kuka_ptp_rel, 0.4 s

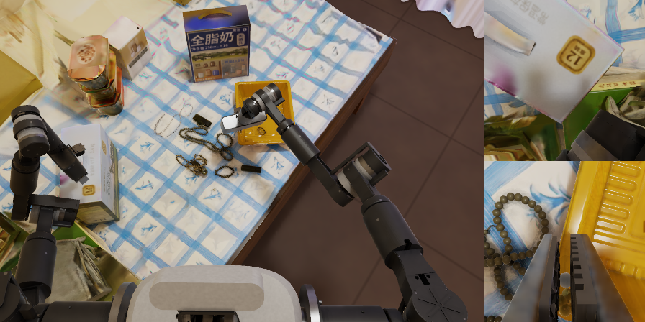R joints -28 97 42 -43 33 76 20, 685 -30 113, 31 13 -94, 31 -95 -3, 5. L joints 25 76 -66 -107 -69 151 -20, 419 425 324, 0 1 -100, -70 -71 0, 80. Camera -31 -48 1345, 43 1 -90, 1 -100 0

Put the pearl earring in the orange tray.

R: PTP_REL {A1 0.77, A2 -1.15, A3 -0.52, A4 -0.12, A5 0.67, A6 0.71, A7 1.19}
R: GRIP(3.6)
